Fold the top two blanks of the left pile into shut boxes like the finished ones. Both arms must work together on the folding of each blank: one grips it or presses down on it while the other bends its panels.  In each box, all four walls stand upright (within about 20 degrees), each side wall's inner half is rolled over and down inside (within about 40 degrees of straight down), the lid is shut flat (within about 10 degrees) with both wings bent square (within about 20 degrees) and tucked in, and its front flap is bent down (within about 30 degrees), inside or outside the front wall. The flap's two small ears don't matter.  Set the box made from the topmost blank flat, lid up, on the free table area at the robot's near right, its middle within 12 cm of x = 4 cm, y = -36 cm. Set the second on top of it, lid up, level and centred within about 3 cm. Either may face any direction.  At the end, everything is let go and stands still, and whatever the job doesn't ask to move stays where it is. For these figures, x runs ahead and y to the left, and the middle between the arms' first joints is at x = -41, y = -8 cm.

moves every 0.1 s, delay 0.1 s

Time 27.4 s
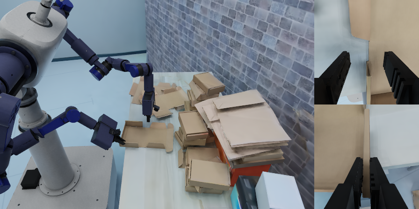C538 R460714440572570502491512401006e345680380 L495708477498599485490485402034e431659543

L535505499
L522516499
L509512499
L501503500
hold
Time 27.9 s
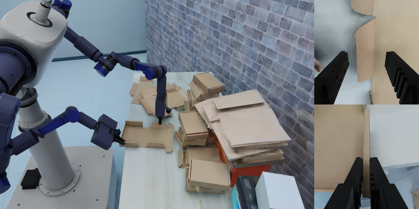C538 R460714440572570502491512401006e345680380 L505712476498599483491483402035e437652541

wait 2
L502508501
L505515502499499500500
L503516502
L500514500
L499508495
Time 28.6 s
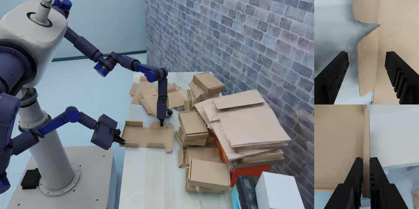C538 R460714440572570502491512401006e345680380 L507716477499598482491482402035e437652540

L499502492
L499497492502500500491
L500493494504500500491
L500494494509500499483
L500497495513500499486
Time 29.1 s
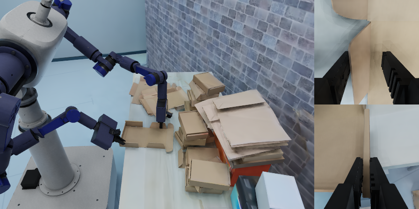C538 R460714440572570502491513401006e345680380 L506717473499599489492489401021e438647533

L500498495514500499479e504470468
L500499496515500498483e499463459
L501498497509501498500
L500498497
L498494499499500493500
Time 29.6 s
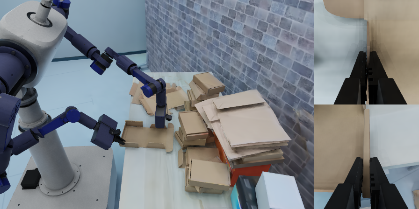C538 R460714440572570502490513401006e345680380 L506717472501600509491509401001e437640524

L497488500498500486500
L492487503498499481499
L490482503498499475499e483544544
L487482504497499472499e479541542
L483482503497500472499
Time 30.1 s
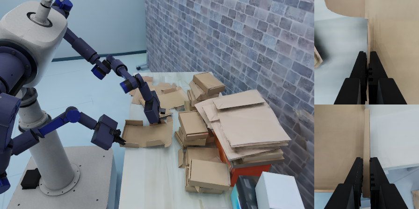C538 R461714440572570502491512401006e345680380 L503706471542591504494507400001e431658541

L480484503498500472499
L479485503497499472499
L480489503497500475499
L481492503498500477499
L488496502499500488515e485511508
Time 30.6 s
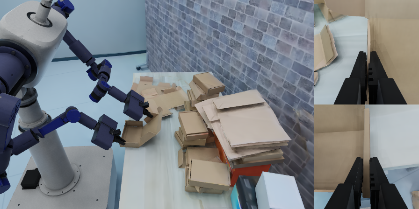C538 R461714440572570502491512401006e345680380 L492697472581559501498505400001e420671554

L495499501500500498515e492505501
L492486498500501507500
L487472495500501515500
L501468492499501524493
L517470490498502532493
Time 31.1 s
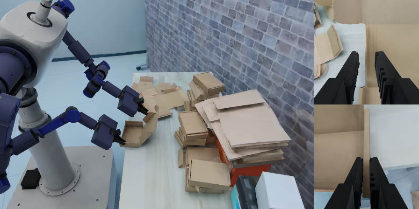C538 R461714440572570502491512401006e345680380 L489689471566575500495505400011e422667548

L523471488498502533489
L524472487498503533492e539446457
R500499500501500502496 L536485484500501533500
R500498500501500503496 L547498481502500532500
R501497500500500503496 L530518486501500520500
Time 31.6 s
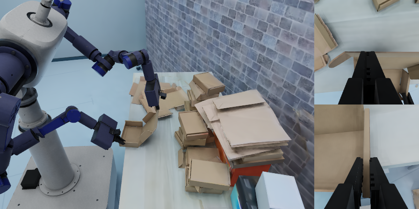C538 R460713440570571503491513401006e346680381 L507682465510599500491501400000e438643529

R501497500500500504496 L514538491500499511500e504456471
R507498499 L490533498500499504500
R514499499 L475518502
R519499498 L475507503
R523499497 L480494503
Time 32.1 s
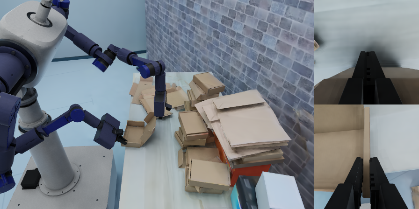C538 R465713440567574503490512401006e350681383 L501694463500600499491499400000e441635524

R522500498500500498496 L479491502
R519501498500500497496 L476493502e499514515
R510502499500500497496 L475498503e499514516
R502502500500500497496 L477502504
R499500500500500498514 L485504502
